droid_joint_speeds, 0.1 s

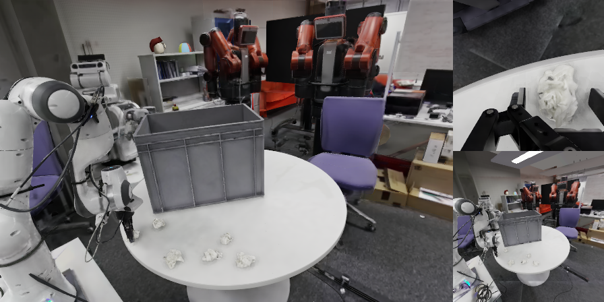R joints -4 20 14 -157 -55 175 85, 323 134 13, 0 0 -100, 37 93 0, 73. Camera 63 -768 745, 64 65 -40, 69 -72 -7

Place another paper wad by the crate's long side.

[0.03, 0.01, -0.03, 0.02, -0.04, 0.00, 0.05, 0.22]
